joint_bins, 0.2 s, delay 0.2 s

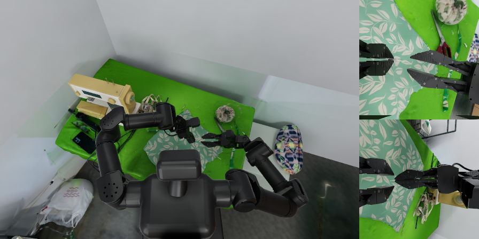R joints 20 -55 0 -118 -27 6 53, 368 -150 96, 23 86 -46, 97 -22 8, 25. L joints -91 23 -98 -102 70 58 -17, 380 -84 74, 0 -38 -92, -100 0 0, 4. Camera -150 -22 1275, 49 1 -87, -2 -100 -2

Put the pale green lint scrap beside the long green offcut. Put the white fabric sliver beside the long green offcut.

124 130 133 128 130 130 127 61 128 128 128 128 128 128 128 0
